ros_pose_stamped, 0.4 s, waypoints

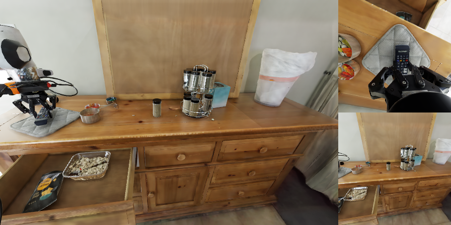R 585 266 32, 0 0 -100, -57 82 0, 45. Camera 98 -328 369, 88 5 -48, 8 -100 5
pose: {position: {x: 0.5852, y: 0.2660, z: 0.0315}, orientation: {x: 0.299, y: -0.954, z: 0.001, w: 0.002}}
gripper: {position: 0.0447}

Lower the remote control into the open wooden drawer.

pose: {position: {x: 0.5853, y: 0.2674, z: 0.0701}, orientation: {x: 0.299, y: -0.954, z: -0.001, w: -0.001}}
gripper: {position: 0.0043}
